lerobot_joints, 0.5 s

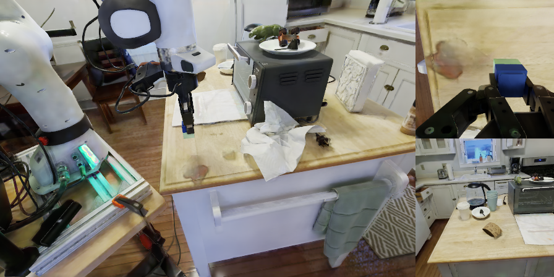R joints -22 -13 -28 -163 -16 150 3, 243 -261 91, 0 -1 -100, 62 78 -1, 32. Camera -41 -652 404, 53 60 -60, 70 -71 -9
{"j1.pos": -21.9, "j2.pos": -13.4, "j3.pos": -28.3, "j4.pos": -162.8, "j5.pos": -15.8, "j6.pos": 150.2, "j7.pos": 3.1, "grip.pos": 36}

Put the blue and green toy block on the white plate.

{"j1.pos": -15.4, "j2.pos": -19.8, "j3.pos": -23.7, "j4.pos": -142.3, "j5.pos": -11.5, "j6.pos": 123.9, "j7.pos": -2.1, "grip.pos": 0}
